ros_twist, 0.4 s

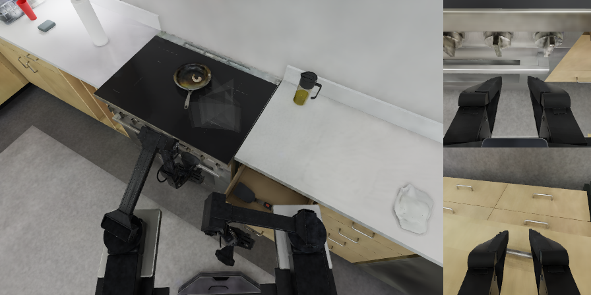R 45 -126 69, 10 -36 -93, 50 82 -27, 24. L 356 101 148, 62 -37 -69, -51 -86 0, 31. Camera -134 -35 1269, 47 1 -88, 0 -100 -2

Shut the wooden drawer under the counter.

right_twist: {linear: {x: 0.070, y: -0.038, z: -0.005}, angular: {x: 0.01, y: 0.00, z: -0.01}}
right_gripper: {position: 0.023}
left_twist: {linear: {x: 0.000, y: 0.000, z: 0.000}, angular: {x: 0.00, y: 0.00, z: 0.00}}
left_gripper: {position: 0.031}
